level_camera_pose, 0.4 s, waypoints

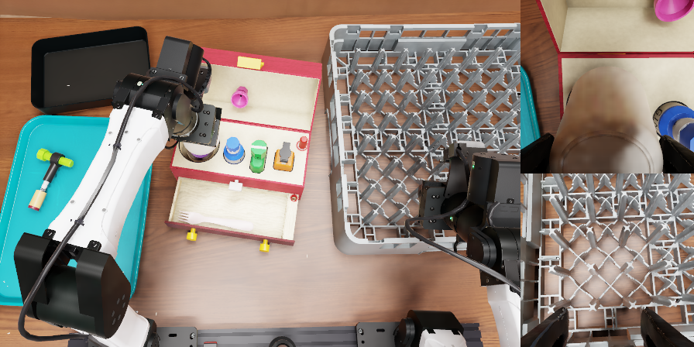R 297 692 211, 2 83 55, 100 0 -4, 41. L -119 730 347, 7 95 30, 99 -2 -16, 62. Camera 907, 1 94 33, 100 -1 0
R574673303502583555600500496041 L470682337507595530599498484062

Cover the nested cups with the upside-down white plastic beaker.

R574673303502583555600500496042 L470690336504598518599499485059
